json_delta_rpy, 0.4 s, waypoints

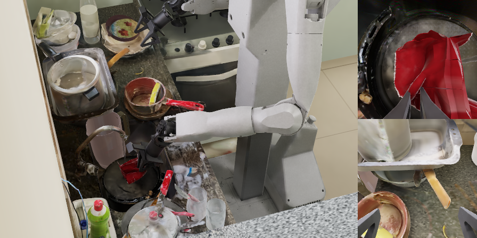R 454 -239 402, 81 0 -59, 0 -100 -1, 89. L 598 233 160, 53 0 -85, 0 -100 0, 11. Base. Head 0 60. Camera 924 1655 1894, -22 -67 -71, -95 32 0

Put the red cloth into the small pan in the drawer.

{"right": {"position": {"x": -0.1, "y": -0.1, "z": -1.0}, "rotation": {"roll": 0.1, "pitch": -0.1, "yaw": 0.0}}, "left": {"position": {"x": 8.8, "y": -9.6, "z": -70.3}, "rotation": {"roll": 0.3, "pitch": 4.3, "yaw": -0.2}, "grip": 0.00}, "head": {"pan": 0.0, "tilt": -0.1}}
